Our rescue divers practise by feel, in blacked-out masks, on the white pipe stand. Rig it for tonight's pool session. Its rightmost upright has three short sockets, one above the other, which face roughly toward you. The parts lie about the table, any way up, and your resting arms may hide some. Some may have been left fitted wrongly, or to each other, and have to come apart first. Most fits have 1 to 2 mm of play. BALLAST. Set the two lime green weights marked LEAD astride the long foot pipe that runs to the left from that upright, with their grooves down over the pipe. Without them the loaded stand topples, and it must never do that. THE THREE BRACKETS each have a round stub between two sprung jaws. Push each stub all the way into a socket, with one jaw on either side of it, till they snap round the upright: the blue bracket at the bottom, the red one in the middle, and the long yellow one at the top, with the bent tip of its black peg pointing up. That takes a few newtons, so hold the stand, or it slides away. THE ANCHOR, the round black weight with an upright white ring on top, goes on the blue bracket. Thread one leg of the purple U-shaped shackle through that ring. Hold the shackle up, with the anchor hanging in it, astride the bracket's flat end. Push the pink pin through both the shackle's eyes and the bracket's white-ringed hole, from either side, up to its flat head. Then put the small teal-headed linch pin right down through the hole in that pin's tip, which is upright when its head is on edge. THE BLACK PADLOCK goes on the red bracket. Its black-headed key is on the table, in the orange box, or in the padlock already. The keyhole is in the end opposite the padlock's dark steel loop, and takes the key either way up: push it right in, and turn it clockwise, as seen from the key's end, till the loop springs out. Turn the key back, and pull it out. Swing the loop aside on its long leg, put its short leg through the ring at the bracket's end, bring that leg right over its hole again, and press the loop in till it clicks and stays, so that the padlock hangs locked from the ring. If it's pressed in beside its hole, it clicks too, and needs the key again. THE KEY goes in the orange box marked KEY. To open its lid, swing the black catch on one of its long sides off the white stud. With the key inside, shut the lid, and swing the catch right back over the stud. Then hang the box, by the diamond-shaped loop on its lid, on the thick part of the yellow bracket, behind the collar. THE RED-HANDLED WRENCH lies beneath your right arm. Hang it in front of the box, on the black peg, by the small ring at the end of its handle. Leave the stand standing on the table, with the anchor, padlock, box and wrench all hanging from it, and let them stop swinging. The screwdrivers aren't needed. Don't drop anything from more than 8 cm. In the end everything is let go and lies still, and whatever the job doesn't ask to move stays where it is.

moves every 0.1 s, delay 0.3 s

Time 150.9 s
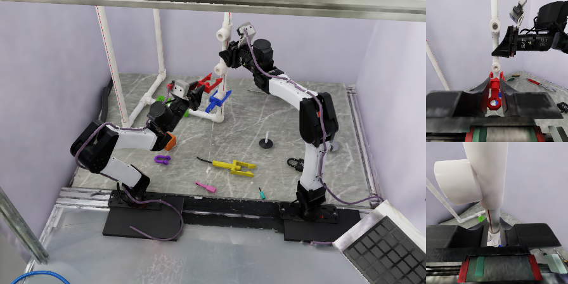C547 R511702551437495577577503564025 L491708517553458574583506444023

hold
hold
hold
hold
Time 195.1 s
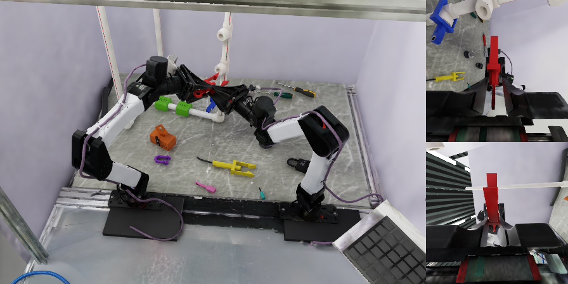C547 R499709504426471561465594503026 L499707503580528552535407496036

L500504500
L500504500
L500504499
L500504499
L500504499
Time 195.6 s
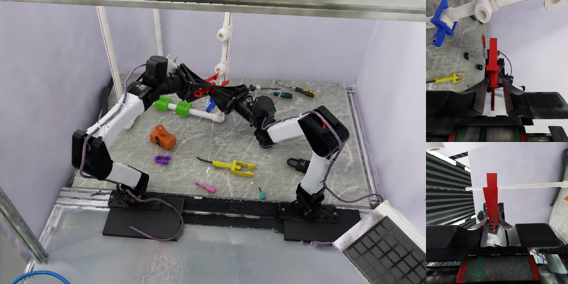C547 R499709504427471561465594503026 L499706504580528553535407496036

L500503499
L500502499
hold
hold
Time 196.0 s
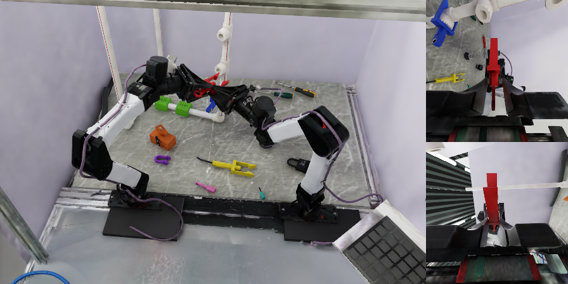C547 R499709505427471562465594503026 L499707504580528553535407496036

hold
L500501499499500500464
L500501499499500500464
L500501499499500500468
R500498499 L499502499499501501475
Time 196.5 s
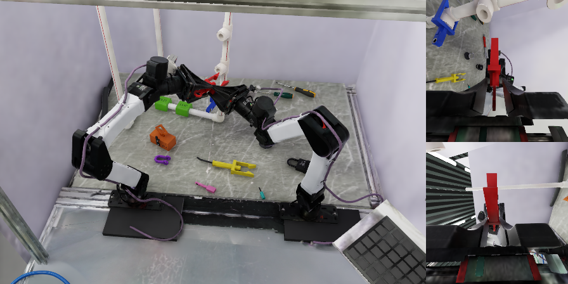C547 R499709505427471562465594503026 L499707504580528553536407496034

L500500499500501500482
L500500499500501500482
L500500499500501500482
hold
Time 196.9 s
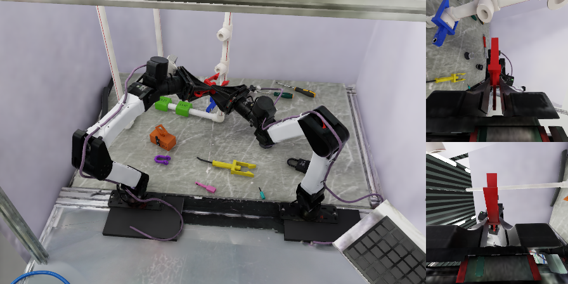C547 R499709505427471562465594502026 L499707504580528553535407497020

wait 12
R499500499501500500518
R499499500501500500518
R500499500501500500517
R500501502 L499499503
R500502502 L499498505502497500490
R499503502 L499497505502497500490
R500502502 L499497505502497500490
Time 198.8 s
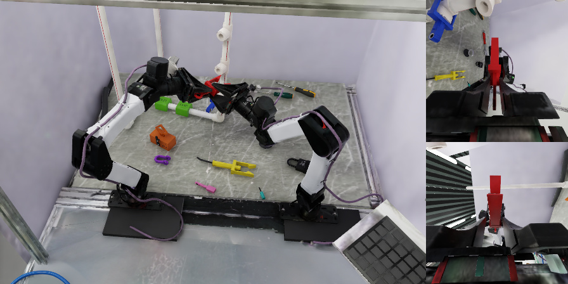C547 R499708504427470561465594504043 L499708502582529549535407497020

R500502503 L499497505502497500490
R500502503 L499497504
R500502502 L499497503
R500502502 L500497502
R500502502 L500497501
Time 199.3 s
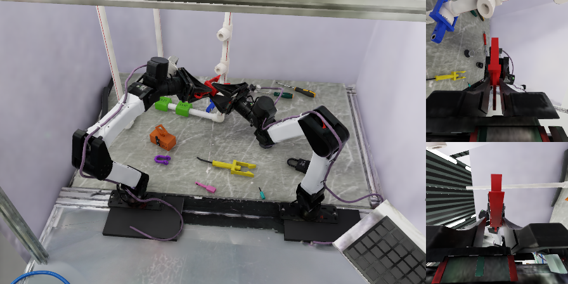C547 R499708504427470561465594504043 L499708503581530551536407497020

R500502502 L501497500
R499502501 L500497500
R499502501 L500498500
R499502501
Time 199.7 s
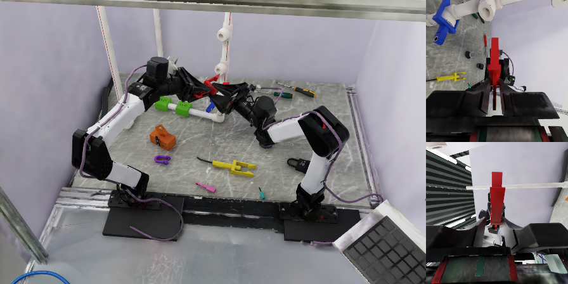C547 R499708504427470561465594504043 L499708504580529552536407497020

R500502502
R500502502
R500502501
hold
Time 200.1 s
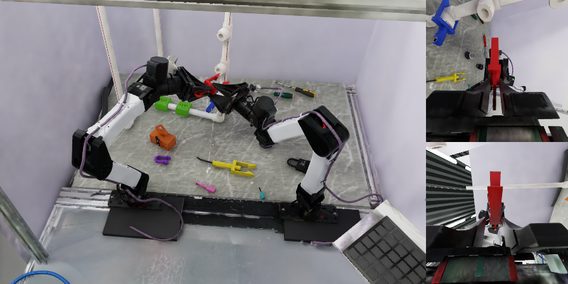C547 R499708504427470561465594504043 L499708504580529553536407497020

hold
R511506492499500500508 L496504504500499495490
R522511484499500500508 L491508509500498489490
R523512482499500500506 L491509509499498489490
R525511485504501496500 L488507511499498486490
R524508490510502492500 L490500511501499483490
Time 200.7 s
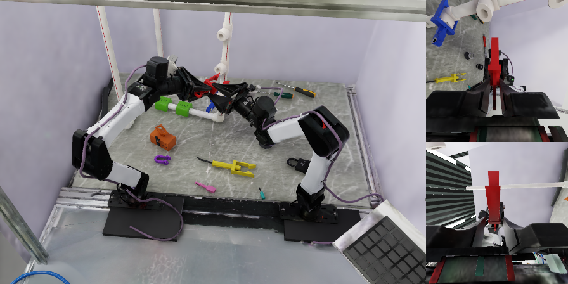C547 R500710503426472561466594502050 L498709505581527553534406496020

R519512499515503486500 L488501512501498481490
R513515504518504481500 L487503513501498481490
R505515508520503478500 L491498515502498481490
R501518511520503476500 L494495517503499482490
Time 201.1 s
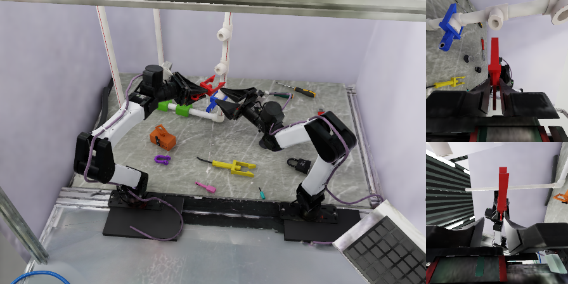C547 R509714503428474564471595506050 L494715509581519556524403499020

R500518515520504475500 L502493520502500486490
R499517518521504474500 L508494521501500491490
R499519519520504474500 L507493514500500494490
R500519519520504474500 L504492507500500496490
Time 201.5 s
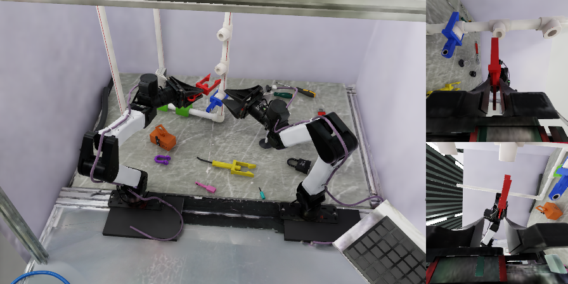C547 R512717507427477565489597523050 L492717515581507558509400498020

R500520519520505474500 L501488503501499496490
R501520520520505474500 L501489502501500497490
R501519520520505474500 L501491502
R502519521520505474500 L501492502
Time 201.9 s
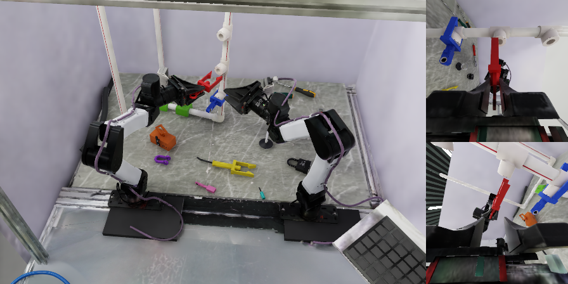C547 R513721514427482566512591539050 L493718518581504558506400498020

R503519522520505474500 L501493502
R503520522520505474500 L501494501
R503519523520505474500 L500496501
R503519522520505474500
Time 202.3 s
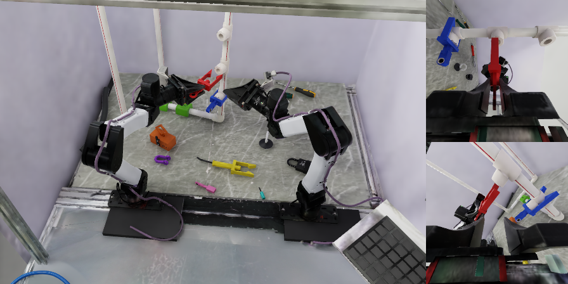C547 R514725520428486568534579552050 L494717518581503558505400498020

R504518522520506474500
R505517523520506475500
R506517524520507475500
R507516526520507475500
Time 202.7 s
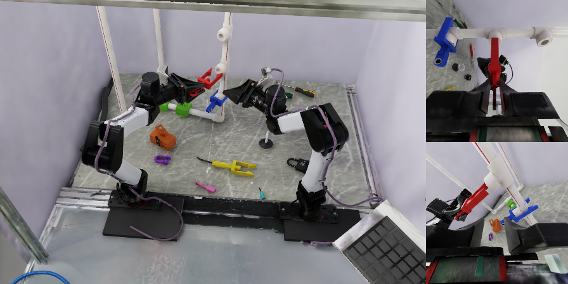C547 R515730527429491570552559561050 L494716518581502558504400498020

R507515527521508475500
R506514525520508477500
R506510520516506482500
R503507517513505486500
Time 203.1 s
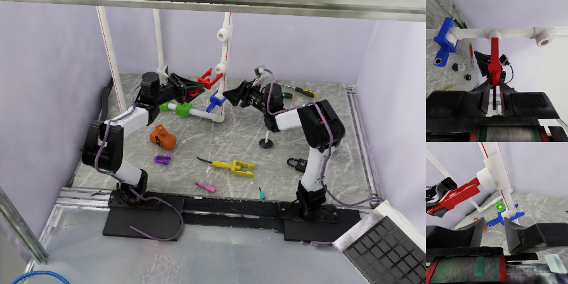C547 R516735533430494571566535567050 L494716518581502558504400498020

R501501516511504489500
R499499515510503491500
R499501514508503492500
R499503513507503493500
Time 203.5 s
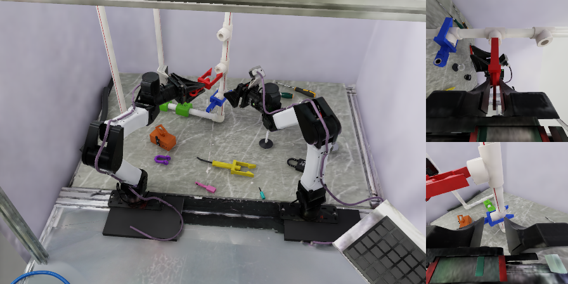C547 R517738538433496574573517567050 L494716518581502558504400498020

R498503512506503493500
R497502511506502494500
R497501508505501495500
R497501504504500497500
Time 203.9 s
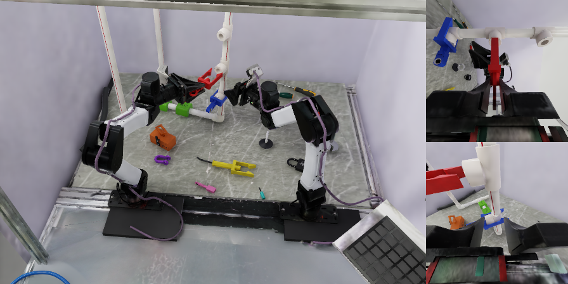C547 R518738541435496576575509565050 L494716518581502558504400498020

R497501502502500498500
R497500501
R497500501
R497500501
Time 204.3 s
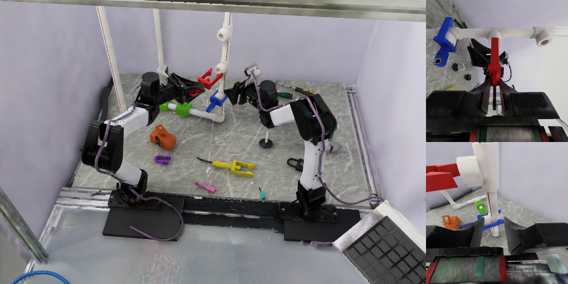C547 R518739543435496576576505565050 L494716518581502558504400498020

R497500501
R497500501
R497500500
R498499499
hold
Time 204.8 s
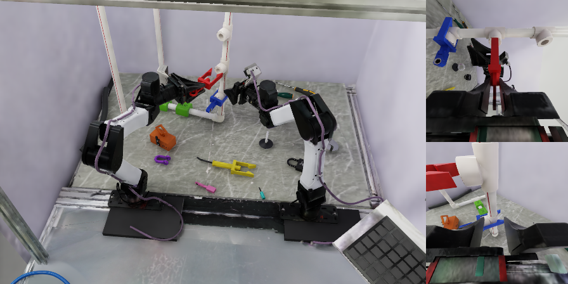C547 R518739544436496576576504565050 L494716518581502558504400498020

hold
hold
hold
R494499506
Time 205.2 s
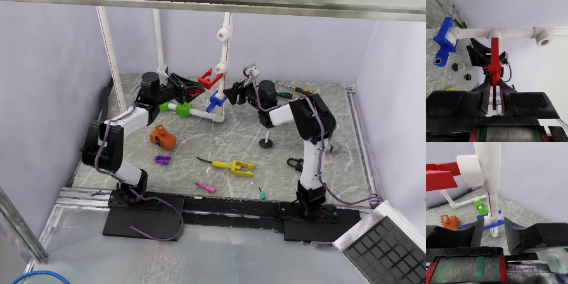C547 R517739544435496576576503565050 L494716518581502558504400498020

R489499511
R486498515
R489501510
R492503508
R494504507
R493504508
R493504508
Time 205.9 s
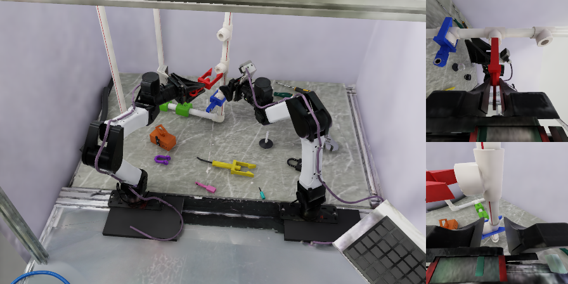C547 R513737547435494576576503565050 L494716518581502558504400498020

R494505507
R494504507
R494504506
R496505504
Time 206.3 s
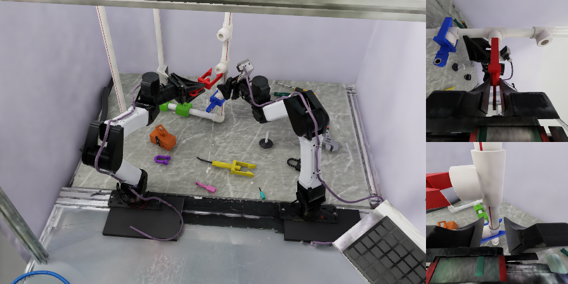C547 R511737550435494576576503565050 L494716518581502558504400498020

R498505502
R500505501
R500505501
R500504501
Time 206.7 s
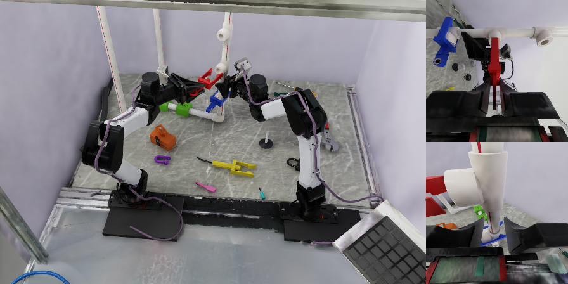C547 R509737551435494576576503565050 L494716518581502558504400498020

R500504501
R500503501
hold
hold
